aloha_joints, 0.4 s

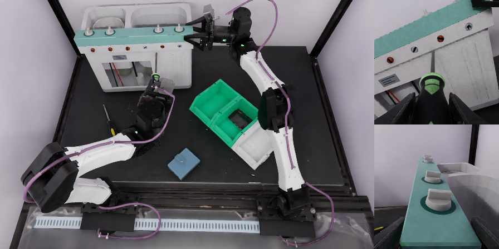R joints 20 146 137 14 -68 6, 539 52 312, 4 100 3, 100 -4 -1, 57. L joints -43 73 34 34 -48 21, 344 153 263, 99 9 -7, 6 -91 -41, 31. Camera -176 22 955, 47 3 -88, 4 -100 -1
[-0.747, 1.269, 0.589, 0.592, -0.846, 0.364, 0.35, 0.346, 2.556, 2.395, 0.250, -1.192, 0.097, 0.66]

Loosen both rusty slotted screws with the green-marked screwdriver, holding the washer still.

[-0.811, 1.369, 0.648, 0.669, -0.944, 0.525, 0.22, 0.342, 2.556, 2.395, 0.248, -1.188, 0.103, 0.59]
